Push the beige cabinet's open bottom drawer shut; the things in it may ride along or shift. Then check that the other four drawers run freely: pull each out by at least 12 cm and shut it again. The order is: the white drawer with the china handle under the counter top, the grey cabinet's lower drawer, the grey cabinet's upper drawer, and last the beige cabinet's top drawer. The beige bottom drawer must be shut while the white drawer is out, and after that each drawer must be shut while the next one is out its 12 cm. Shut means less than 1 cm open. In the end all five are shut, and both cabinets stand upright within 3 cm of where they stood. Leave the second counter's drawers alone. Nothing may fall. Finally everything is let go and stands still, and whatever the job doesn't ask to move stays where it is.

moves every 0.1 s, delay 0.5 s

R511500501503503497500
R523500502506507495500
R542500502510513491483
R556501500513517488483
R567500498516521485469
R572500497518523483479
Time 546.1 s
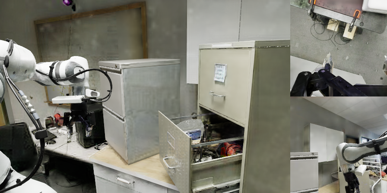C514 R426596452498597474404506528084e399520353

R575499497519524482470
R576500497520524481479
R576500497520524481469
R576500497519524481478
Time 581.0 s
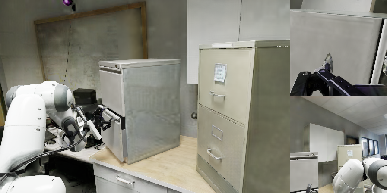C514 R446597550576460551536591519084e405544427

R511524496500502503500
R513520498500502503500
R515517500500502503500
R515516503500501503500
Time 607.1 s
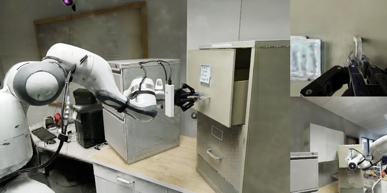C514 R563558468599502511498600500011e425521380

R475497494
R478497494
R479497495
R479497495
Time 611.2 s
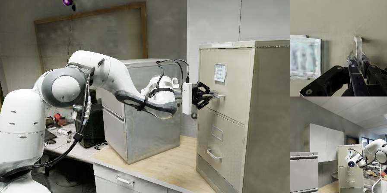C514 R585558474599502512499600499011e437528396

R457502486502500499530
R440501480502500499539
R428500475502500499531
R428500474501500499522
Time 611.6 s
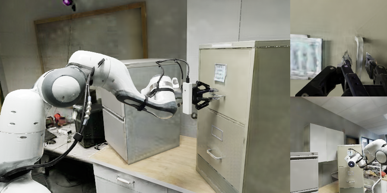C514 R585557475599501512499600498037e436527395

R432500473501500499514
R445501476500500499506
R456501479
R468501483
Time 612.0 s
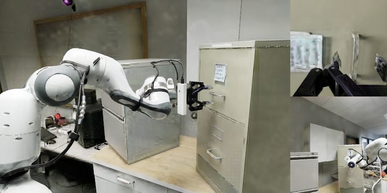C514 R578558474599501512499600499066e433525391

R476501486
R482501489
R486501491499501497500
R488500493499500497500
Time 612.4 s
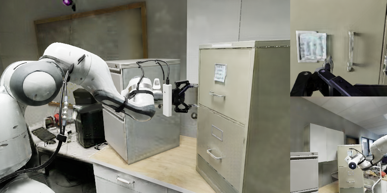C514 R562557470599502512498600501084e425520380

R488500494499500497500
R489499495
R492499495
R496499497
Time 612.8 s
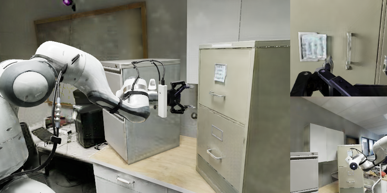C514 R559558468599503512497600501084e422519376

hold
hold
R502501501
R502501502
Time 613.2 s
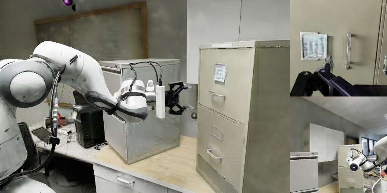C514 R556558467599501512499600499084e421519374

R502501502
R502501502
R502501502
R502501502
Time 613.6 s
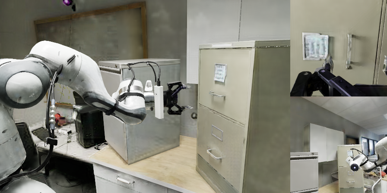C514 R555557466599500512500600499084e420519373

R502501502
R502501502
R502500501
R502500501
R502499501
R502498501
R502498501
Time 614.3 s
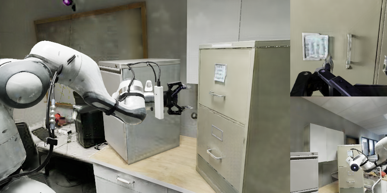C514 R555558466599500512500600500084e421519373

R502498501
hold
hold
hold
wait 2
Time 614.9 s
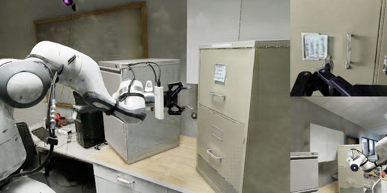C514 R555558466599500512500600500084e421519373

hold
hold
hold
hold
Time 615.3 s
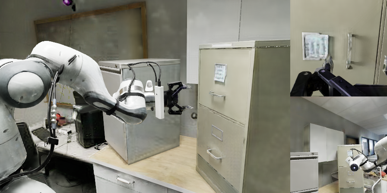C514 R556557466599500512500600500084e421519373

done
